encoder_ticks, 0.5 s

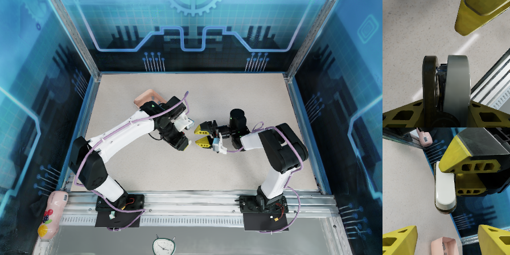R joints 23 102 36 52 -77 -83, 245 -21 150, -19 98 -5, 34 11 93, 53. L joints -43 91 79 -66 19 -4, 202 48 159, -7 -36 -93, -64 -70 32, 31. Camera -169 -1 944, 50 1 -86, 1 -100 0
2308,3209,2457,2638,1168,1106,53,1564,3084,2944,1300,2260,1999,31

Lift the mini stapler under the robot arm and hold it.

2314,3219,2464,2639,1152,1110,52,1564,3084,2944,1300,2260,1999,25
